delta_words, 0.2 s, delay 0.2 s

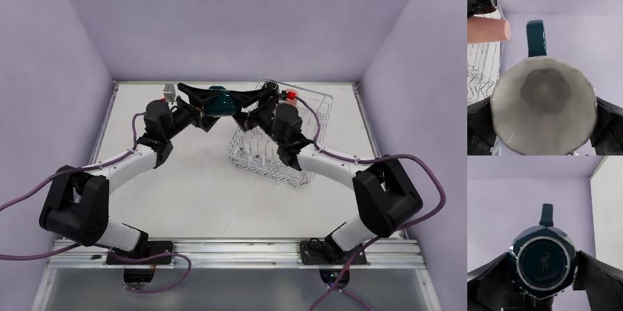R 4 572 502, -60 2 80, 1 100 -2, 78. L -49 574 501, 67 3 74, 1 -100 4, 88. Camera 855, 0 87 49, 100 0 0

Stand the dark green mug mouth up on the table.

R right 0 tipaway 0 close 41 L up 1 tipaway 0 close 4
